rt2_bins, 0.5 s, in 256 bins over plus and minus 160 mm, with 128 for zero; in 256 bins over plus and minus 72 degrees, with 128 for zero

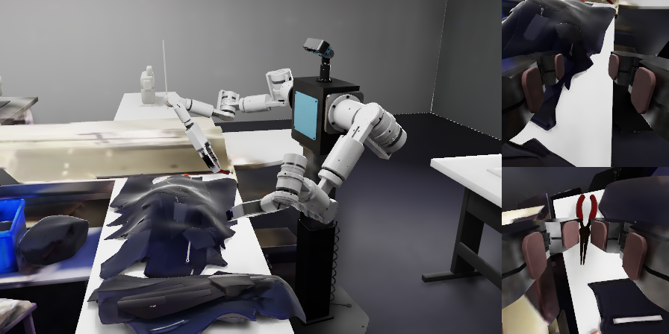R 344 -503 37, -45 21 -87, 43 90 0, 19. L 482 312 171, 0 -86 -51, -100 0 0, 76. Camera 943 1677 879, -32 -88 -34, -94 34 0

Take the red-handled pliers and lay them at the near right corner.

0 128 126 116 128 128 128 208 128 128 128 128 128 128 65
